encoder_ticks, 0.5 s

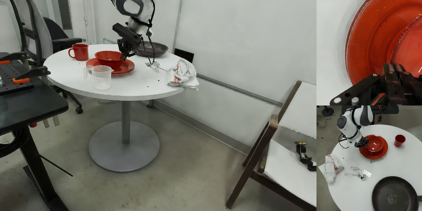R joints -30 46 19 -102 7 134 -40, 592 -65 73, -13 35 -93, -31 87 38, 4. Camera 19 -754 353, 69 50 -53, 64 -76 11
1711,2575,2260,893,2122,3570,1592,4

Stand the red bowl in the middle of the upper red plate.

1706,2574,2260,881,2125,3580,1590,35
